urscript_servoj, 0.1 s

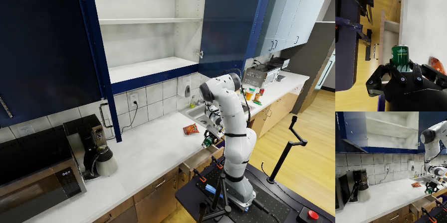R joints 11 27 -47 -145 75 135 -20, 341 -214 59, 23 33 -91, 96 8 27, 59. Camera -247 695 994, 67 -54 -52, -63 -78 0
servoj([0.1836, 0.4723, -0.8229, -2.5246, 1.3045, 2.3508, -0.3564])
rq_move(85)

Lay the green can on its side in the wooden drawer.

servoj([0.0703, 0.5886, -0.7582, -2.4910, 1.4044, 2.2620, -0.4234])
rq_move(201)
